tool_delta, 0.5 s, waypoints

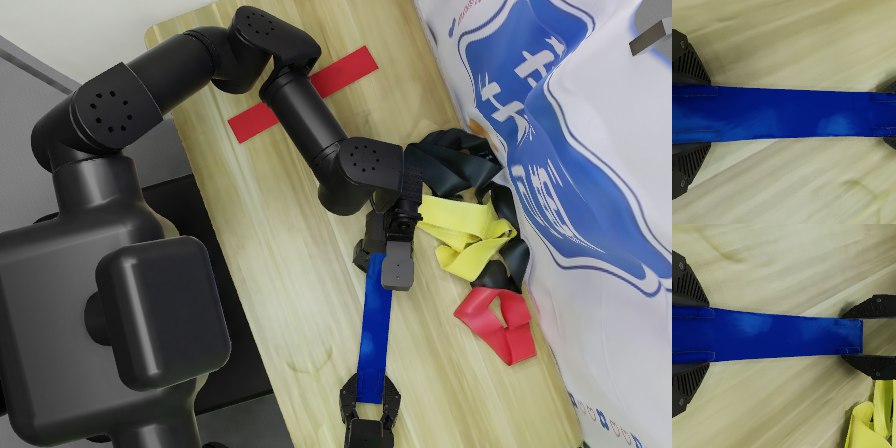R 55 1296 -240, 6 78 62, 100 -1 -8, 48. L 76 1299 -28, -4 92 -39, -100 0 9, 48. Camera 1314, -1 100 4, 100 1 0

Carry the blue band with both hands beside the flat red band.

R505501491500500502455 L504500491500500500456
